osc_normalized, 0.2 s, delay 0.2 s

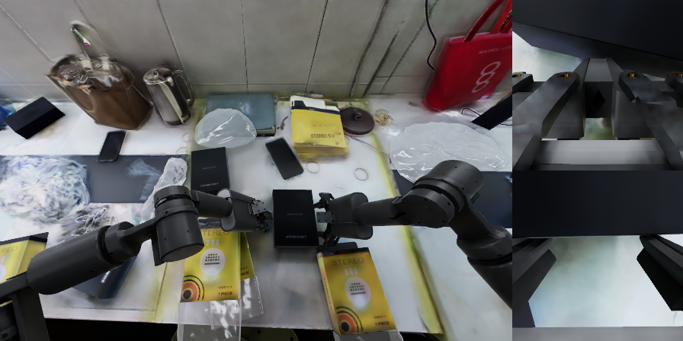R 458 -266 28, 20 20 -96, 98 2 21, 68. L 460 -110 38, 18 -47 -86, -96 -28 -4, 0. Camera 288 -99 635, 49 4 -87, 4 -100 -3

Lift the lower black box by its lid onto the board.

[-0.008, 0.004, 0.003, 0.000, 0.000, 0.000, -0.79, -0.013, -0.006, -0.005, 0.021, -0.025, -0.003, 1.00]
